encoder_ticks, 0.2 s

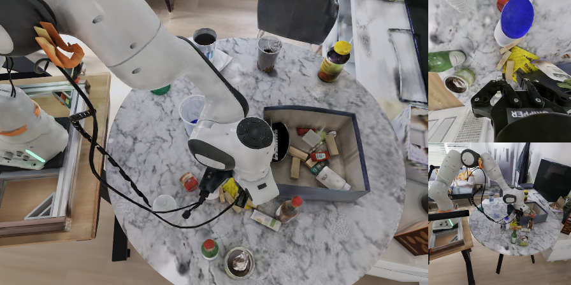R joints -7 38 -11 -110 11 152 1, 602 -208 89, 5 -6 -100, 44 90 -3, 36. Camera 489 -434 880, 4 45 -89, 100 -7 0
1964,2479,1924,801,2169,3775,2059,36

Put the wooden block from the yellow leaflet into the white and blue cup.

1933,2554,1956,859,2193,3806,2033,36
